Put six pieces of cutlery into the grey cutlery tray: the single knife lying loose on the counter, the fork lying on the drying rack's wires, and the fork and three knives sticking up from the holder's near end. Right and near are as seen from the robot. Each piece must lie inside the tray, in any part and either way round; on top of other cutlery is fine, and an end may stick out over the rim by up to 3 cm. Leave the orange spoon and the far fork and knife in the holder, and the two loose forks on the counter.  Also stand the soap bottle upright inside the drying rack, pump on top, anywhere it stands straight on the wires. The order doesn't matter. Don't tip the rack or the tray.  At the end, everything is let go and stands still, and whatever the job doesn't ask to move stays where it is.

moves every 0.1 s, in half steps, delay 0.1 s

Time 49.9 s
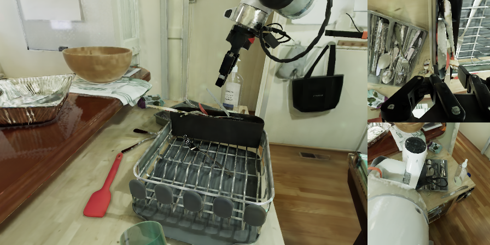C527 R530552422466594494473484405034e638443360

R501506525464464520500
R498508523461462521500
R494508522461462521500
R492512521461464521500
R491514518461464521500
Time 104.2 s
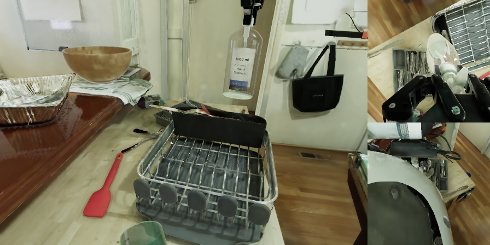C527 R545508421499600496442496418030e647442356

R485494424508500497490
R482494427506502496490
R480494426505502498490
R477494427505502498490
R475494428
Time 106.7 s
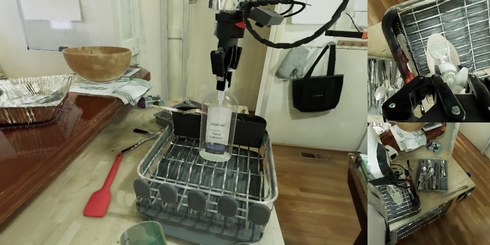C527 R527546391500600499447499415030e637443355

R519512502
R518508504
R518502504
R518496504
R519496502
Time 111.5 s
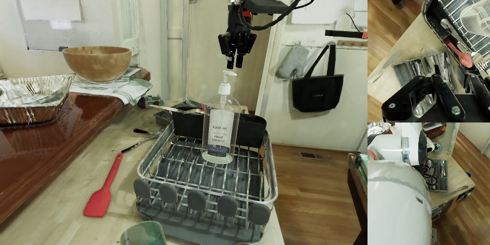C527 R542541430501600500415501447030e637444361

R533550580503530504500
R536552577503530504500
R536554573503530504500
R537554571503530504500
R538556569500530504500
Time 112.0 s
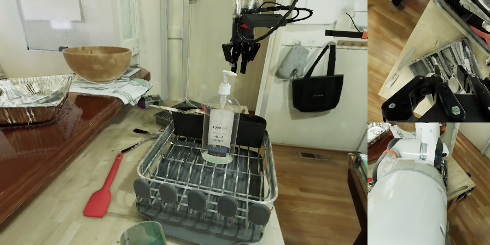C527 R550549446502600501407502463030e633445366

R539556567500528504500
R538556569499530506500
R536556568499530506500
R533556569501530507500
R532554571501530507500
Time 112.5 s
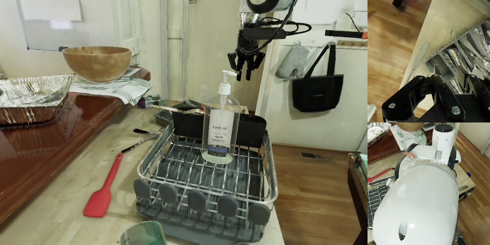C527 R559559459503600502402503480030e629448371

R532554573501530507500
R531552575499532506500
R530554576499532506500
R529554578501532507500
R529554578502530505500
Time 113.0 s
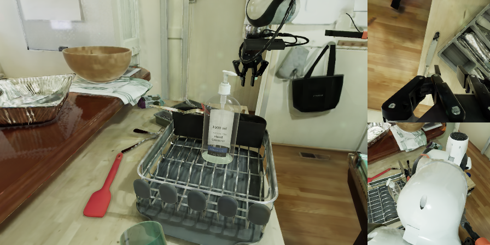C527 R568568472502600502400502497030e625452378

R530558576502530505500
R530560576502530505500
R530560576501530507500
R524570569502526505500
R520574561502522505500
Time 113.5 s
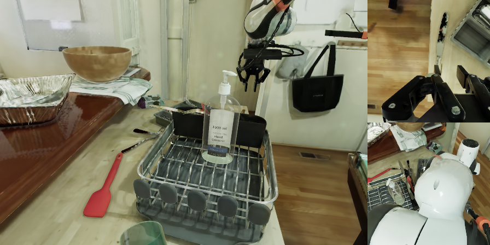C527 R575578485503600502401502514030e619458386

R512574548502520505500
R506566538502516505500
R500556527502512505500
R495546520501508507500
R494536513501508507500
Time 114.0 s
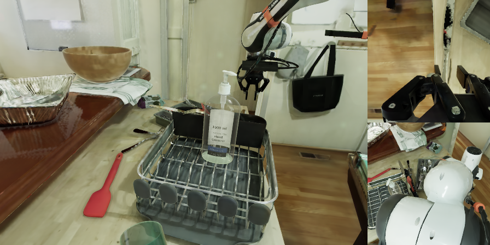C527 R579590491504600502402503521030e615464392

R493530510501506507500
R492526507501504507500
R492524507501504507500
R492524507500504509500
R492524507500504509500
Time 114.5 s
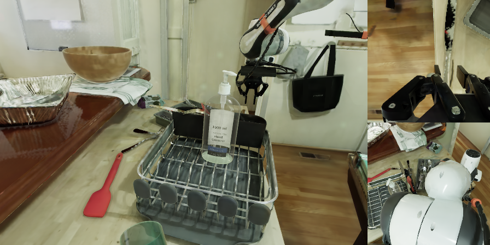C527 R579594491504600502402504522030e613467394

R493520505500504509500
R493514505501504507500
R491508505501504507500
R491504505501502507500
R491504505500502509500
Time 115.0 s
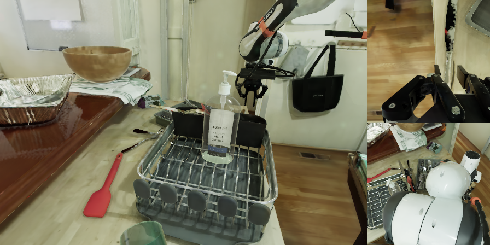C527 R579596492504600502403504522030e613468395

R492504503500502509500
R495504502501502507500
hold
hold
hold
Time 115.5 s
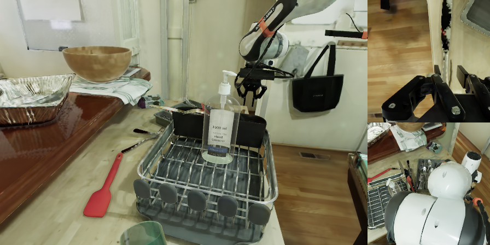C527 R578596493501600503403500525030e613468396

R502500496
R503500495
R503500495
R502498496
R502498496
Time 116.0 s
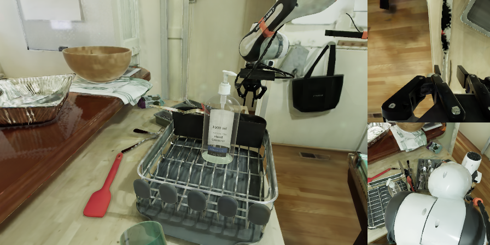C527 R578597492501600503403500524030e613469396

R501496498
R501496498
R496526498
R492548498
R490566502
R491572505
R494556508
R494546513
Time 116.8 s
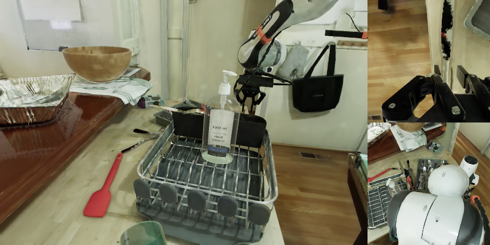C527 R577606491500600503403500524030e611471397

R493536514
R492532516
R494530517
R494530517
R492530516
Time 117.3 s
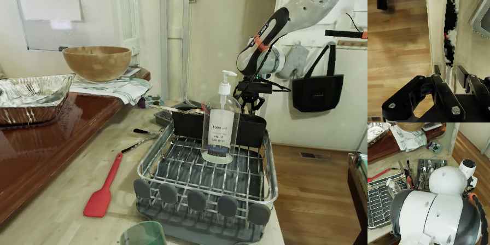C527 R577610491500600503403500524030e610474399

R492526516
R492524516
R492522516
R493518514
R493514514
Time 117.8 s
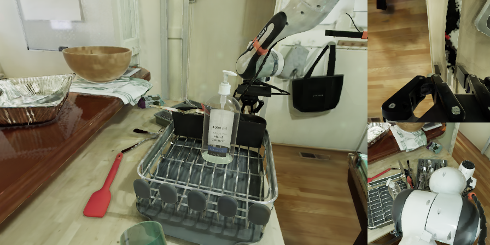C527 R577613491501600503403500524030e609476400

R493512514
R493510514
R493510514
R494510513
R497510507500500500469
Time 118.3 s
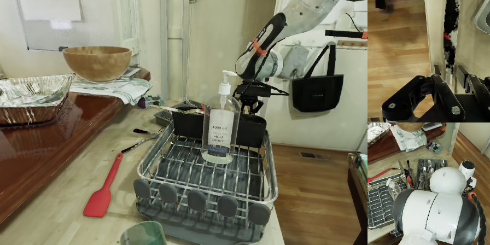C527 R576614492500600503403499524031e609477401

R499510502498500499469
R501510498498500499472
R503506495498500499482
R502506492498500499488
R502506492498500499488
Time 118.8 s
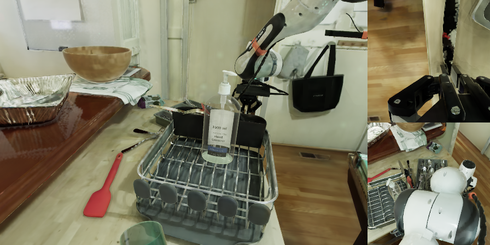C527 R576613493500600504403499524011e610476401

R502506492498500499488
R502506492
R502506492
R502506492
R502506492
R502506492
R502506492
R502506492
R502506492
R502506492
R502506492
R502506492
R502506492
R502506492
R502506492
R502506492
R502506492
R502506492
R503466495
R503426495
R498386495498498499490
R495350496498496499490
R472352489499480497490
R453374482500464496490
R449406482501470498490
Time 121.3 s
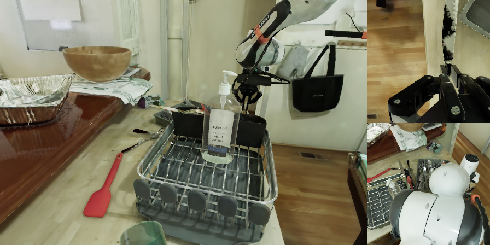C527 R571598493498600503401498514011e611471397

R433436479502462496490
R433458479501456494490
R427470481501448494490
R420472486501444494490
R418476491501442494490
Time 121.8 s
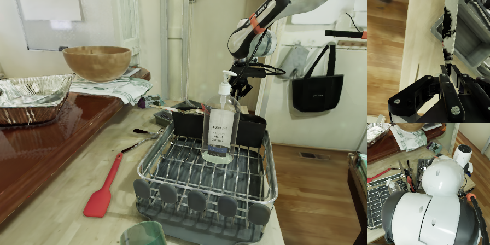C527 R557594488496600502401496489011e610470395

R416478495503442493490
R415478497503442493490
R414478499503442493490
R414478499503442493490
R413476500503442493490
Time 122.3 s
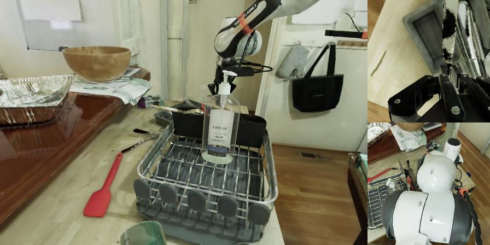C527 R539593484495600501411496454011e606475396

R413480500505442494490
R420482504505446494490
R438484508505458494490
R459496511506470492490
R475506515506478492490
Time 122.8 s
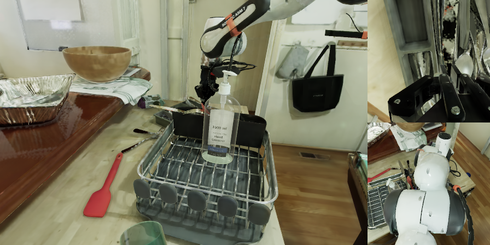C527 R523594481494600499429495430011e602482398

R484510515506482492490
R487508514506486492490
R489502513505488494490
R491494514505490494490
R495492515505494494490
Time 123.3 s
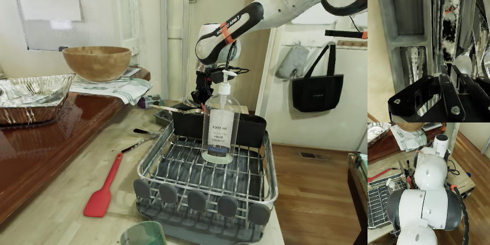C527 R520600481495600499434496425011e600487400

R499490515505496494490
R502492514505496494490
R502492514505496494490
R502486514507498495490
R502480514507498495490
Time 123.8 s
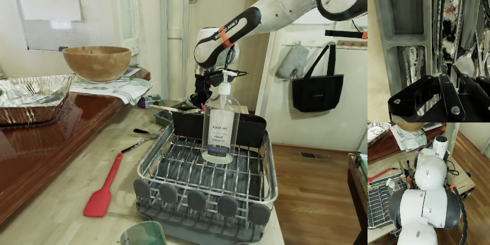C527 R520603481496600499435496424011e599489401

R502478514507498495490
R502476514507498495490
R502476514507498495490
R502476514507498495490
R502480510504500495490
R502484505
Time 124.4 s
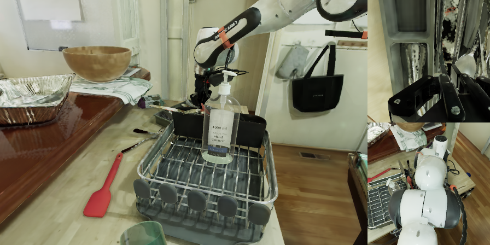C527 R520602483496600501437498423011e599490401

R504490500
R505494498
R504496497
R504498497
R504498497
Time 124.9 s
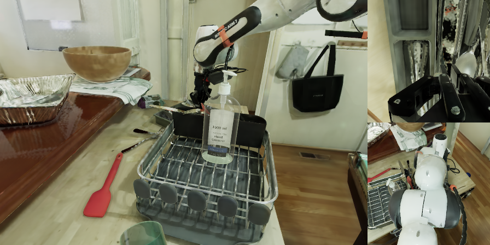C527 R520601483498600501436499423011e599489401

R504498497
R503498499
R503498499
R503498499
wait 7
R502498496500500500514
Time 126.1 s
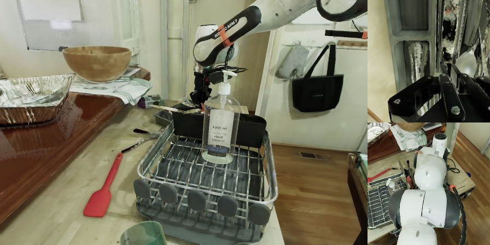C527 R520601483498600501436500424011e599489400

R502498496500500500513
R501478498500500500513
R501458498
R510424494500500500540
R519398487500500500540
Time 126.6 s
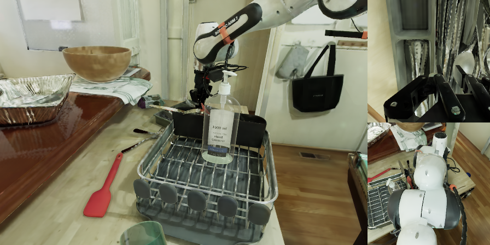C527 R520596483498600501436500423027e600485399

R535376479500500500540
R547366472500498500540
R554364466500498500539
R558366463499498497530
R555382464499496497521
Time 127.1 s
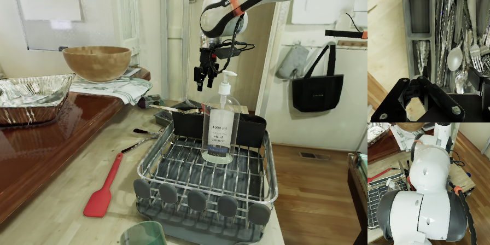C527 R526571480497600502435499424073e606472393

R549398468501496498511
R533438478
R519474487
R510500494
R503512499
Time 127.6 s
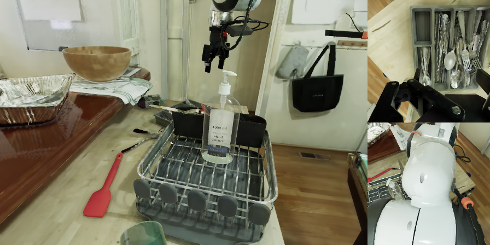C527 R532556476497600501434499424085e613462387

R498514504
R497508507
R494506508
R493504510
R493504510
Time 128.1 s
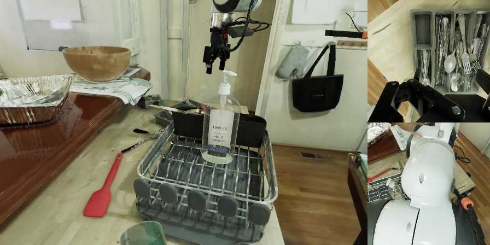C527 R533558475499600501435500424085e613462387

R493504510
R493504510
R494504508
R495502506
R496502505
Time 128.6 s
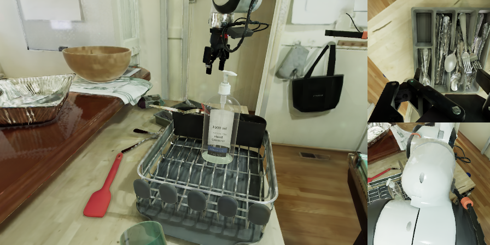C527 R532558476498600502436500423085e613462387

R496498503
R496498503
R497498501
hold
hold
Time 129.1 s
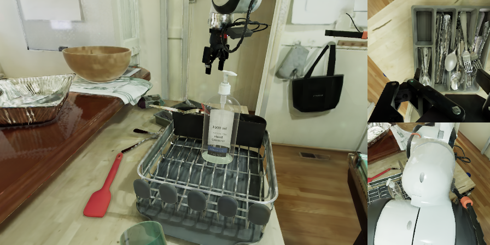C527 R532558476498600502436500423085e613462388

hold
hold
hold
hold
hold
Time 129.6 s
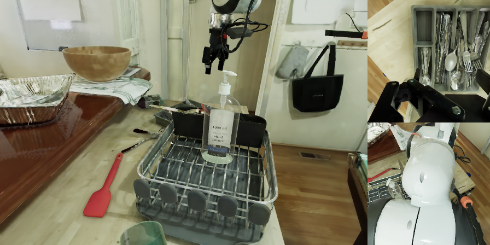C527 R532558476498600502436500423085e613463388

hold
hold
hold
hold
hold
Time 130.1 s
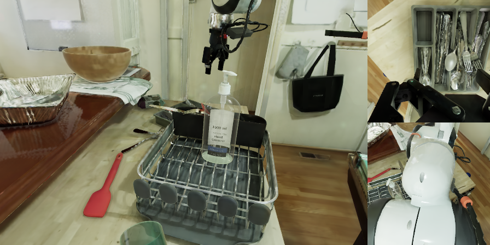C527 R532558476498600502436500423085e613463388

hold
hold
hold
hold
hold
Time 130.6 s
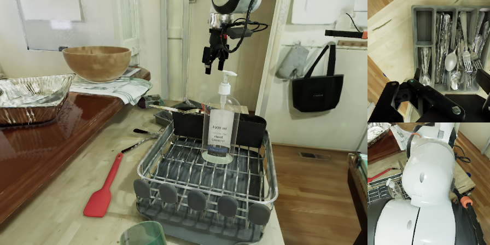C527 R532558476498600502436500423085e613463388

done
